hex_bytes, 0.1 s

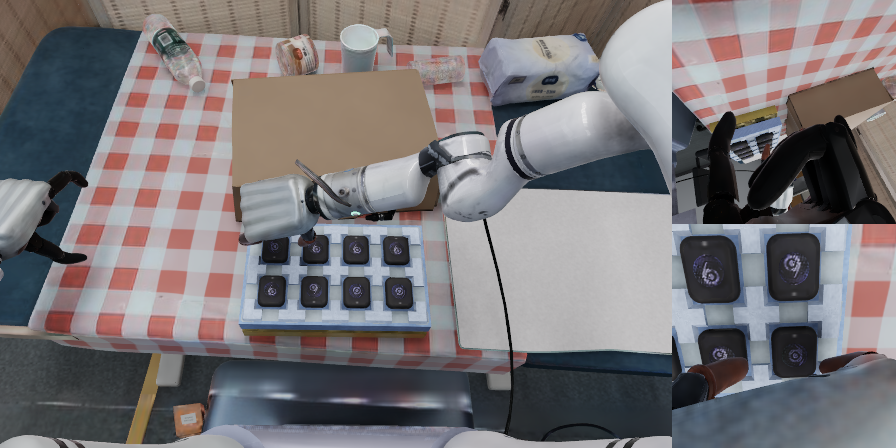R -72 621 333, -2 100 -1, -100 -2 4, 54, tips -6 86 133, -13 129 157, -17 76 90, -33 82 79, -47 83 64. L -364 591 341, 66 68 31, -8 -34 94, 98, tips 32 70 140, 41 157 143, 33 86 79, 49 84 69, 60 88 52. Camera 723, 2 87 50, 100 -2 0

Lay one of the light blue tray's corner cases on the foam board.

7FF8278128137F17DC80A800800800800800800800800800800800800800800800800800800800800800000800800800800800800800800800800800800800800800
